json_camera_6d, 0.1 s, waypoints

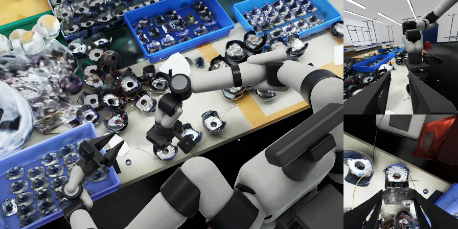R -23 90 1339, 0 53 85, -64 65 -40, 56. L -162 72 1207, 71 -66 23, 70 65 -29, 35. Camera 1282, 0 -53 -85
{"right": {"position": [-0.023, 0.090, 1.339], "rotation": [0.769, 0.543, -0.337, -0.639, 0.654, -0.405], "gripper": 0.056}, "left": {"position": [-0.162, 0.072, 1.207], "rotation": [-0.041, -0.369, -0.929, 0.698, 0.654, -0.291], "gripper": 0.035}}

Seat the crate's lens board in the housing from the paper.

{"right": {"position": [-0.022, 0.094, 1.344], "rotation": [0.771, 0.538, -0.341, -0.636, 0.652, -0.412], "gripper": 0.045}, "left": {"position": [-0.162, 0.072, 1.207], "rotation": [-0.040, -0.377, -0.925, 0.697, 0.653, -0.296], "gripper": 0.036}}
